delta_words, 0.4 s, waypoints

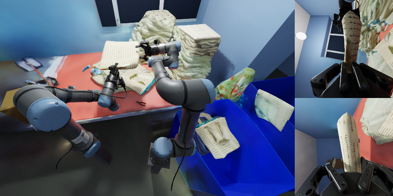R -78 480 834, -98 20 8, 20 98 0, 87. L -218 513 716, 14 -19 97, 14 97 18, 14. Camera 980, 0 78 63, 100 0 0

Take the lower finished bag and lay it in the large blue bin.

R left 13 down 4 away 2 tipaway 0 open 1 L right 0 tipaway 0 close 14
